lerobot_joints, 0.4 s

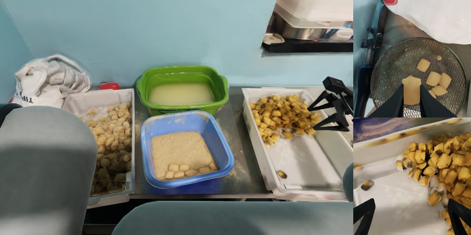R joints 16 79 33 -106 27 11 -85, 466 -396 179, 19 58 -80, 95 -31 0, 89. L joints -17 103 -33 -84 90 33 -16, 371 639 145, 40 13 -90, 29 -96 -1, 17. Torso joints 706. Base. Camera 62 59 585, 70 0 -71, 0 -100 1
{"right_j1.pos": 16.3, "right_j2.pos": 78.7, "right_j3.pos": 32.6, "right_j4.pos": -106.0, "right_j5.pos": 27.2, "right_j6.pos": 10.5, "right_j7.pos": -84.8, "right_grip.pos": 99, "left_j1.pos": -17.2, "left_j2.pos": 102.9, "left_j3.pos": -33.0, "left_j4.pos": -84.5, "left_j5.pos": 90.4, "left_j6.pos": 32.6, "left_j7.pos": -16.0, "left_grip.pos": 19, "t1.pos": 705.7, "forward.pos": 0.0, "left.pos": 0.0, "turn_left.pos": 0.0}

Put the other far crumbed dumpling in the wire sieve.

{"right_j1.pos": 16.3, "right_j2.pos": 78.7, "right_j3.pos": 32.6, "right_j4.pos": -106.0, "right_j5.pos": 27.2, "right_j6.pos": 10.5, "right_j7.pos": -84.8, "right_grip.pos": 99, "left_j1.pos": -12.0, "left_j2.pos": 84.3, "left_j3.pos": -21.6, "left_j4.pos": -69.3, "left_j5.pos": 82.7, "left_j6.pos": 39.3, "left_j7.pos": -11.6, "left_grip.pos": 17, "t1.pos": 705.7, "forward.pos": 0.0, "left.pos": 0.0, "turn_left.pos": 0.0}
